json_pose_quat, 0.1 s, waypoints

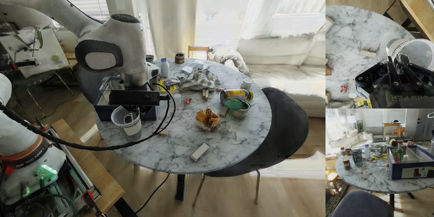R 352 -206 160, -3 7 -100, -66 75 7, 4. Camera 125 -572 576, 52 52 -68, 67 -74 -6
{"arm": {"position": [0.352, -0.206, 0.160], "rotation": [0.002, 0.352, -0.935, -0.036], "gripper": 0.004}}

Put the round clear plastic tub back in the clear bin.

{"arm": {"position": [0.367, -0.166, 0.234], "rotation": [0.007, 0.348, -0.937, -0.033], "gripper": 0.000}}
